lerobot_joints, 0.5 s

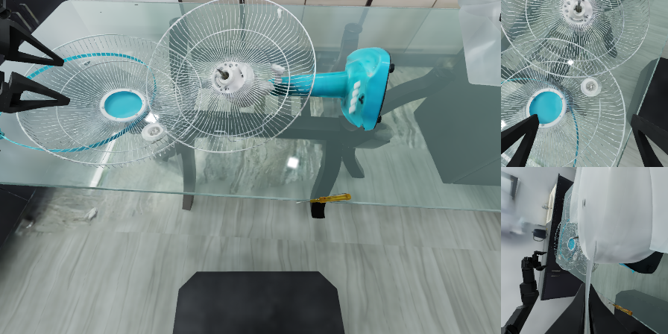R joints -31 63 11 -93 -123 -17 68, 569 -357 315, 46 78 -41, 11 -52 -85, 3. L joints 37 -61 -21 79 78 -65 -65, 551 365 226, 35 -60 -72, -91 -41 -10, 98. Torso joints 100. Base. Camera 218 23 488, 50 0 -86, 0 -100 -1
{"right_j1.pos": -31.4, "right_j2.pos": 63.4, "right_j3.pos": 10.7, "right_j4.pos": -93.2, "right_j5.pos": -123.5, "right_j6.pos": -17.3, "right_j7.pos": 67.5, "right_grip.pos": 3, "left_j1.pos": 36.9, "left_j2.pos": -61.1, "left_j3.pos": -21.4, "left_j4.pos": 78.9, "left_j5.pos": 77.8, "left_j6.pos": -64.8, "left_j7.pos": -65.2, "left_grip.pos": 98, "t1.pos": 100.0, "forward.pos": 0.0, "left.pos": 0.0, "turn_left.pos": 0.0}

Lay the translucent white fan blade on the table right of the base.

{"right_j1.pos": -17.3, "right_j2.pos": 62.0, "right_j3.pos": -9.9, "right_j4.pos": -78.4, "right_j5.pos": -117.5, "right_j6.pos": -14.8, "right_j7.pos": 69.0, "right_grip.pos": 0, "left_j1.pos": 32.8, "left_j2.pos": -56.4, "left_j3.pos": -21.3, "left_j4.pos": 74.8, "left_j5.pos": 72.0, "left_j6.pos": -64.1, "left_j7.pos": -63.1, "left_grip.pos": 93, "t1.pos": 100.0, "forward.pos": 0.0, "left.pos": 0.0, "turn_left.pos": 0.0}
